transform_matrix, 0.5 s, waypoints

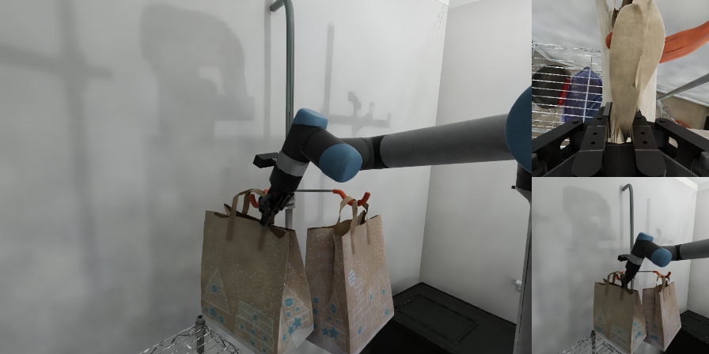R 614 50 343, 41 7 -91, 16 -99 0, 14. Camera 44 609 596, 71 -68 -17, -69 -72 1
matrix: 0.897 0.158 0.412 0.614 0.142 -0.988 0.068 0.050 0.418 -0.002 -0.909 0.343; gripper: 0.014

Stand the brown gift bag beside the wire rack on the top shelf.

matrix: 0.895 0.159 0.417 0.603 0.144 -0.987 0.068 0.075 0.423 0.000 -0.906 0.348; gripper: 0.000
